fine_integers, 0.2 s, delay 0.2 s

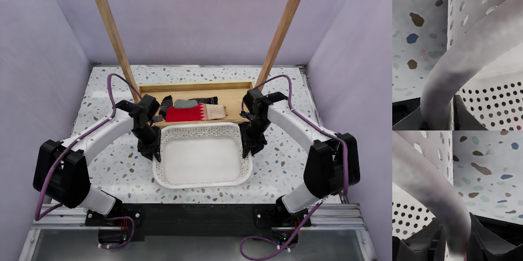R 209 -181 99, -11 18 -98, 8 -98 -19, 13. L 193 155 93, -7 -23 -97, 3 -97 23, 14. Camera -112 11 859, 48 0 -88, 0 -100 0
20943,-18099,9949,-29485,-1399,1583,1335,19293,15525,9293,29096,319,-1017,1393

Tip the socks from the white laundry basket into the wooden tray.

19702,-18097,6771,-29164,-1143,2946,0,17992,15599,6811,28975,736,-2513,0
